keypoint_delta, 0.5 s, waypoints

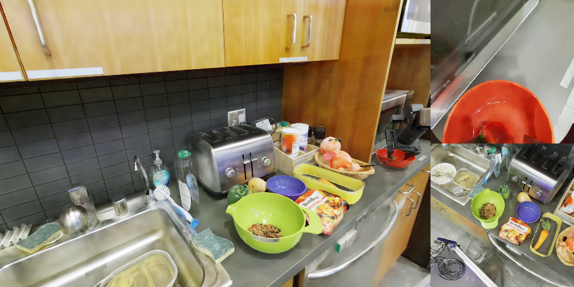R 779 425 846, 25 72 64, 93 0 -36, 59. Camera 469, -2 34 94, 100 7 0

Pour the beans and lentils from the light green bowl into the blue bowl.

R499474495503502499495501502
